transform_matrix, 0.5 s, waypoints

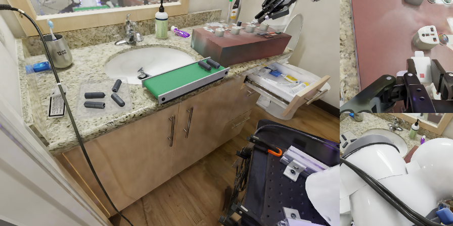R 584 323 163, -27 61 -74, 73 63 25, 23. Camera -309 314 354, 65 30 -70, 45 -89 4
matrix: -0.624 0.733 -0.273 0.584 0.474 0.632 0.613 0.323 0.621 0.253 -0.742 0.163; gripper: 0.023

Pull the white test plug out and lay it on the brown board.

matrix: -0.260 0.919 -0.297 0.567 0.593 0.394 0.702 0.312 0.762 0.006 -0.648 0.143; gripper: 0.000
